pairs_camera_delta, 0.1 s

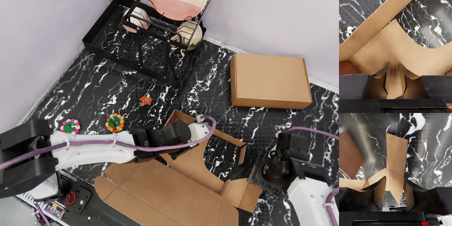R 275 217 680, 8 24 97, 89 43 -18, 39. L 52 106 740, 62 3 78, 38 87 -33, 22. Camera 750, -1 -35 -94

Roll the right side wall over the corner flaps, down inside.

R: position x=-9 y=-9 z=-4 rotation rx=+0.9 ry=-0.1 rz=+0.7 grip=-39 | L: position x=-3 y=+2 z=+2 rotation rx=-0.3 ry=-0.8 rz=+0.3 grip=+1
